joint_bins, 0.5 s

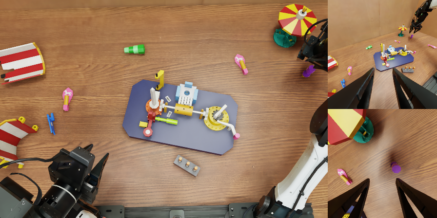R joints -22 129 116 -67 -3 8, 454 -428 105, 18 -2 -98, -49 -87 -8, 55. L joints 53 28 53 -97 65 72, 141 181 280, 80 -45 -41, -50 -87 -2, 39. Camera 30 36 886, 33 -1 -94, -2 -100 0

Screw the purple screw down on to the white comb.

128 129 129 127 127 129 157 128 128 128 128 128 128 111
